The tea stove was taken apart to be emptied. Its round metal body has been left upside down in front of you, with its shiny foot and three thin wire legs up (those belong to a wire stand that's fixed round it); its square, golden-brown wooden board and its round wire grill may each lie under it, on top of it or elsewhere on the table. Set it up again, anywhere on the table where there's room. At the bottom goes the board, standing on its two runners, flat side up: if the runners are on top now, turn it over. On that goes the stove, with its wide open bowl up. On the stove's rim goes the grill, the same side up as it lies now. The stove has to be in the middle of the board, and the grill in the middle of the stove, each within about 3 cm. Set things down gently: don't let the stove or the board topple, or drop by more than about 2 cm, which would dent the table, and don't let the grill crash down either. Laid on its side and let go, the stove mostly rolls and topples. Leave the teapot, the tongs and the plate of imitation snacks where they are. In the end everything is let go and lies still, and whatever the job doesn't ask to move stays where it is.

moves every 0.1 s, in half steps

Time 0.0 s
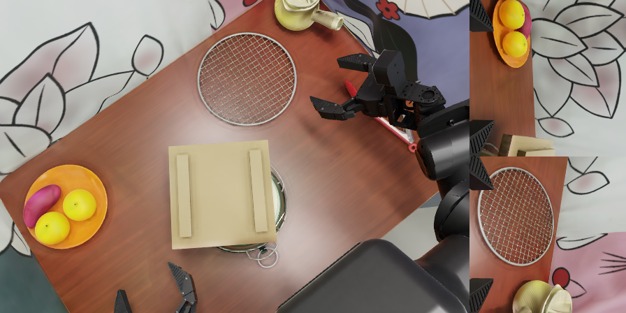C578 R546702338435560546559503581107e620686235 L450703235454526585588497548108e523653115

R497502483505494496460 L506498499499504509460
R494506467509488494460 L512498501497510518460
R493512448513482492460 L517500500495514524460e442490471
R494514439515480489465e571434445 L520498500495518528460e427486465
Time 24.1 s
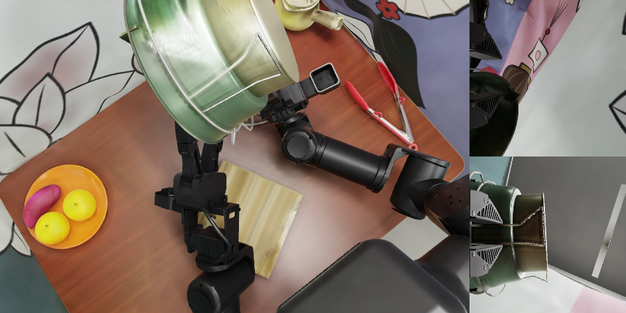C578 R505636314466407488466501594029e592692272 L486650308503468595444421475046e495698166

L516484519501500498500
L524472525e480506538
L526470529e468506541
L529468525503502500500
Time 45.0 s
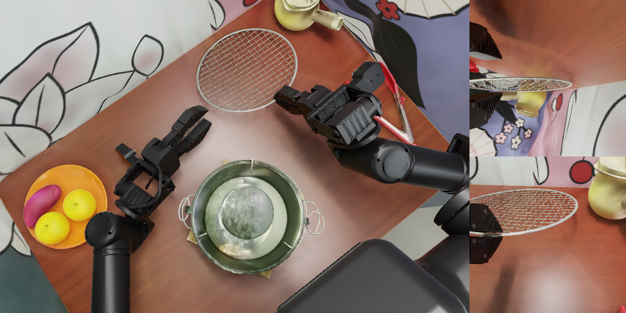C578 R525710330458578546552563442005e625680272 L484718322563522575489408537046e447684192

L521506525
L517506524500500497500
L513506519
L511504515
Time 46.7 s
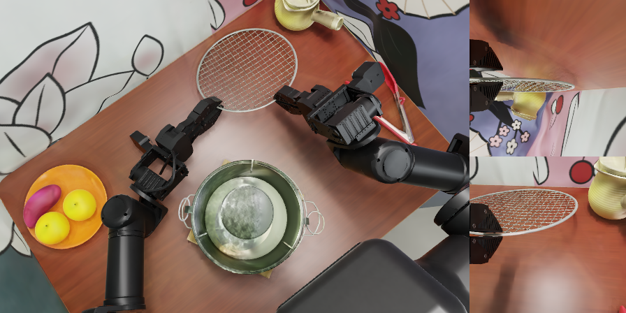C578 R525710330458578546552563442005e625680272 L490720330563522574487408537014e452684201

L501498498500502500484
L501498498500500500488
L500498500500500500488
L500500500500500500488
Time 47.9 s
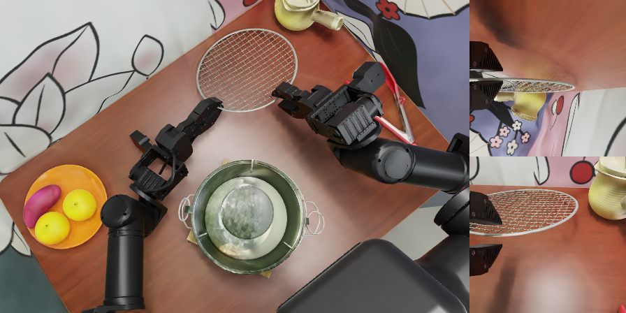C578 R526709329458578546553563442027e626679272 L490720330564522574488408538013e452684201

R527482490
R544480490
R560490496e570442496 L500480500505502503490
R572502502e580428484 L498462499507502507490
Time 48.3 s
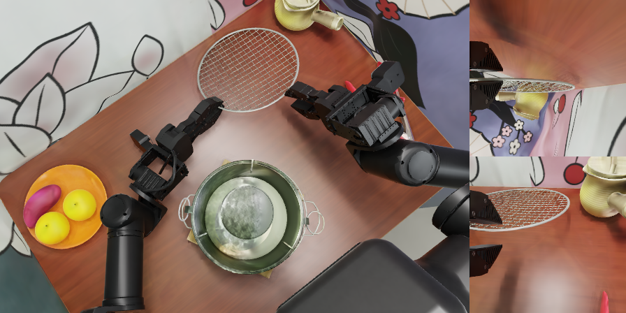C578 R534706328457577546552563443028e635672270 L491718330564522574490407536013e451684201

R566506503 L496460499508502506490
R559508503 L495450497511502508490
R556508504 L493436493513502512490
R549508503 L492436494512500511490
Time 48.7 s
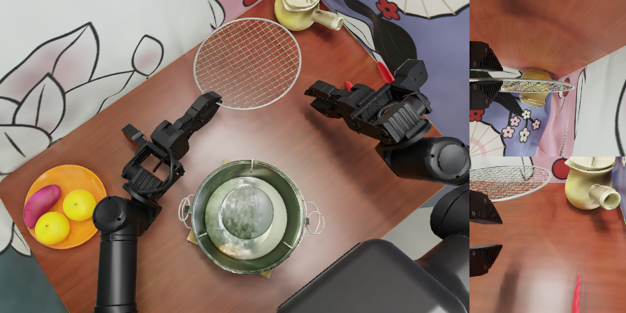C578 R545707329457578546552563443028e646662265 L489707329563521575497404529013e448683197

R529506501 L490440486510500510490
R510504500e501508478 L487438476510498510490
Re494514484 L485434477511498508490
L487436473510498507490
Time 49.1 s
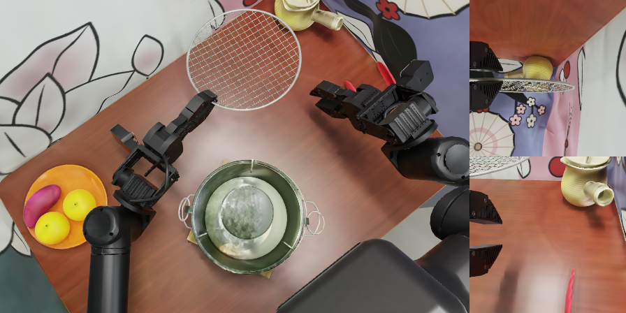C578 R547707329457578546553563443028e647661261 L488696325562520576503403523013e445682191

L486442475510496507490
R504502501 L488448479508496506490
R504502501 L491460481507498505490
L493474490
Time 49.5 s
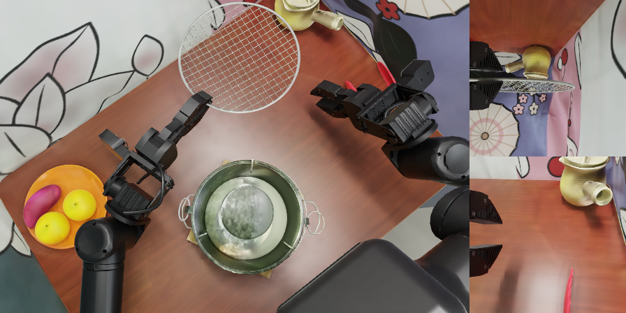C578 R548707329458578546552563442028e647661260 L485685320559518579507402517013e443681184

Re494512488 L493482493503498502490
Re495512487 L494480491
L493480490502498504490
L493484493e503504492
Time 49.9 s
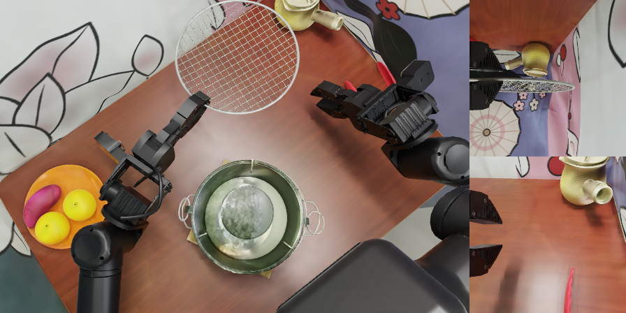C578 R548708329458578546552562442028e647663259 L484682319558518579509402516013e442681182

L493488495e505504496
L496488495503500500490
L498486496
Re494512488 L496488495502500501490
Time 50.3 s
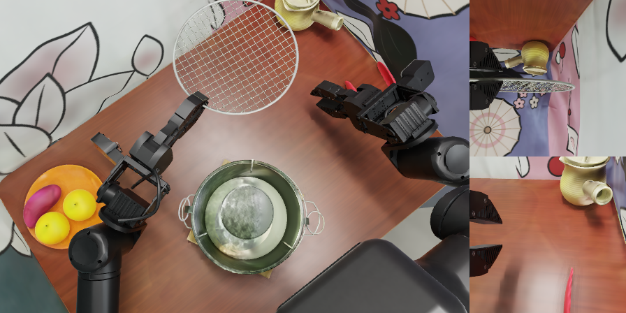C578 R548707329458578546553562442028e646663259 L484680318558518580509402515013e442681182

Re492512487 L496490495
L497494498
hold
hold
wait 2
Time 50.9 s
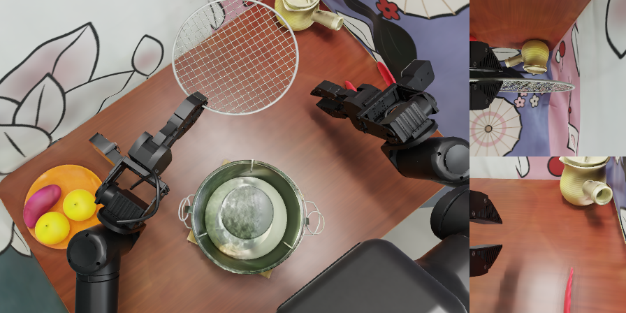C578 R548707329458578546552563442028e646664258 L484679317558518580510402515013e442681181

hold
hold
hold
Le523520502
Le546536508
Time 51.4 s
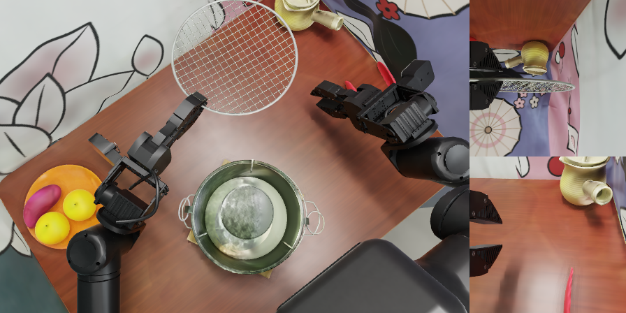C578 R548707329458578546552563442028e646664257 L484679317558518580510402515013e444683182

Le558542512
L496500499e563540515
L496502499e571542521
L496504499
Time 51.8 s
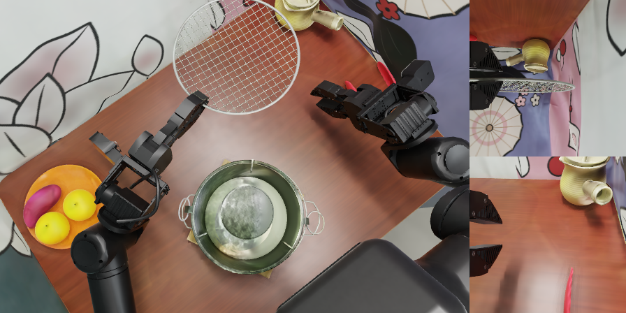C578 R548707329458578546552563442028e646664257 L484678318558517580510401514013e453689185

L494506498
L497508498
L500506497
hold
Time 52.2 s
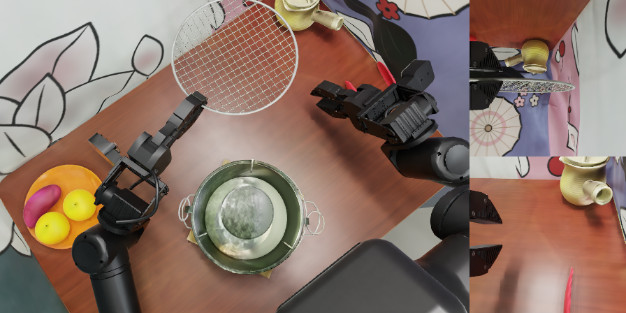C578 R548707329458578546552563442028e646664257 L483678317558517580510402514013e456690185

hold
hold
hold
hold
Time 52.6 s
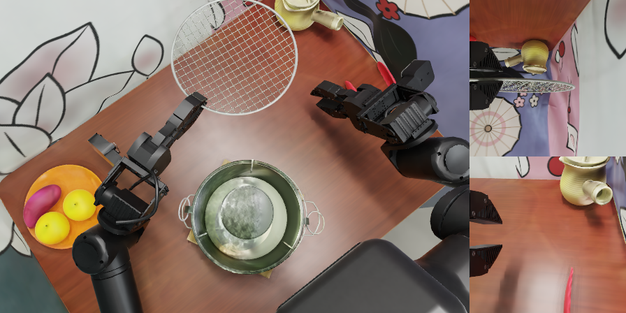C578 R548707329458578546552563442028e646664257 L483679317558517580510402515013e458691184

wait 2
L505496472501490498490
L508494444501482498490
L515494427501480496490
L511492427501480496490
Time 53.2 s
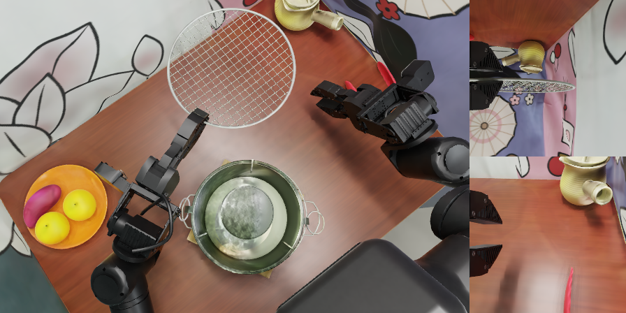C578 R548707329458578546552563442028e646664257 L484678307548516586506401515013e466694171

L514492426501480496490
L508494454501488496490
L511492454501488496490
L506490440501482496490
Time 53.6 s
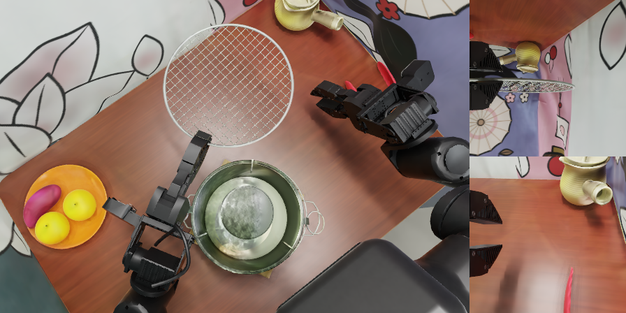C578 R548707329458578546552563442028e646664257 L486676295538515591503401515013e476695157

L515492427502482494490
L509496453501490496490e533480437
L509498453500494497490e516472440
L510496438
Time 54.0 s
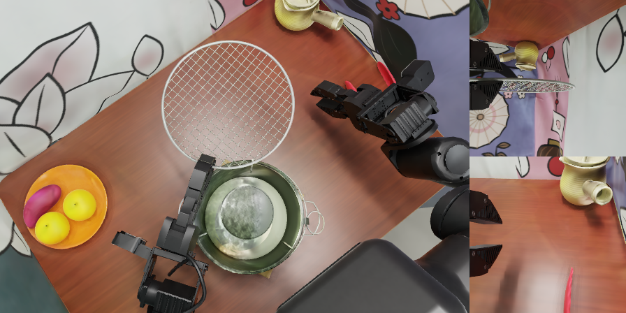C578 R548707329458578546552563442028e646664257 L488675284531514594499401514013e485690142

L514500426500496500490
L507502453
L509504453
L510500438499502504490
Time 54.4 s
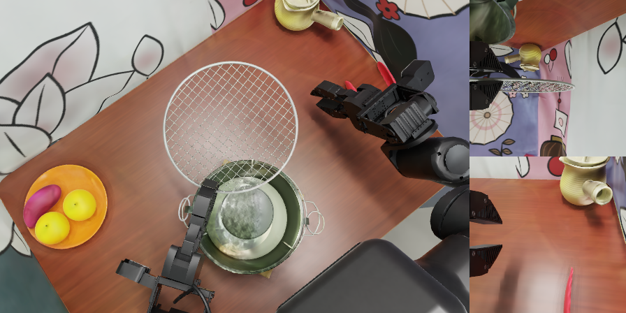C578 R548707329458578546552563442028e646664257 L490675272530513595500401514013e490681129

L512504428
L507504453
L507506453499502502490
L510502438500504503490e537440455
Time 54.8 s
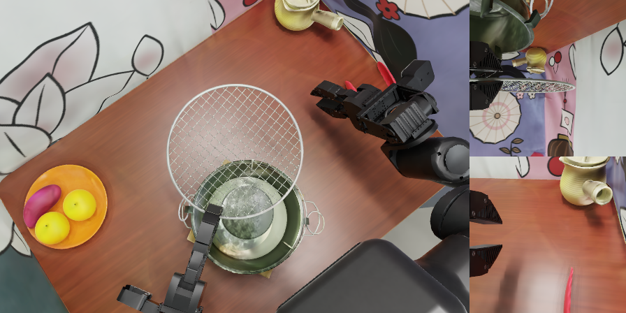C578 R548707329458578546552563442028e646664257 L491676261531514594502401514013e494670118

L512506428e548428453
L504504454
L507506453498502503490
L509504440
